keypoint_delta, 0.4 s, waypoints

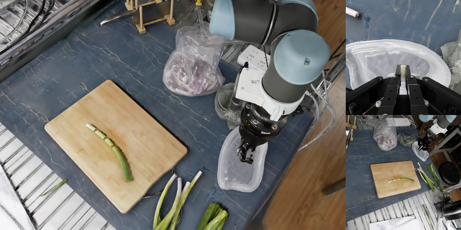R 213 720 303, -1 100 0, 25 1 97, 10. Camera 754, 3 87 49, 100 -4 0

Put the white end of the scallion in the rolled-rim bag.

R500497500500500505498500496
